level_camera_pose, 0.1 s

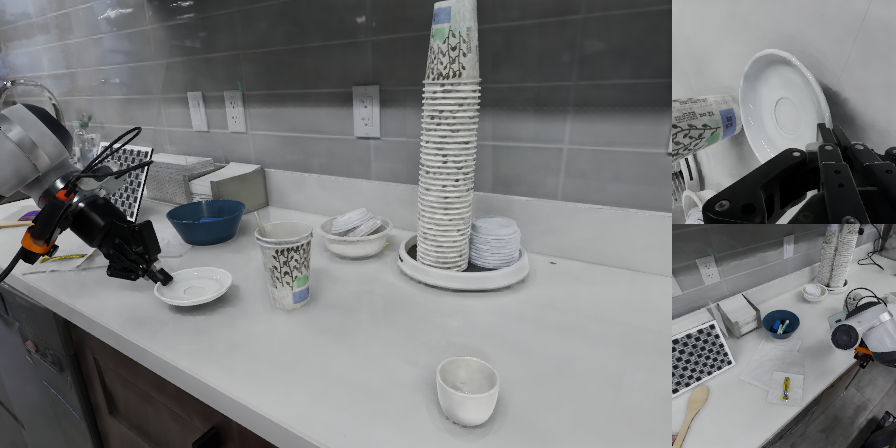R -304 307 652, 70 68 -20, -66 73 18, 4. Camera 349, -2 33 94, 100 5 0
R424577413570568480434573518004

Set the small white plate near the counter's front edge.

R424579407569568476435573522000
